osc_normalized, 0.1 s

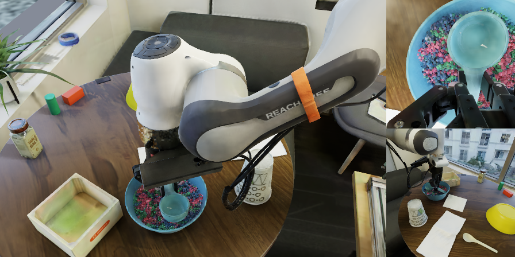R 610 158 71, -1 2 -100, 82 58 1, 24. Camera 438 521 651, 22 -67 -71, -95 -31 0

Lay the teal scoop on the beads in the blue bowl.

[0.000, 0.000, 0.000, 0.000, 0.000, 0.000, 0.99]
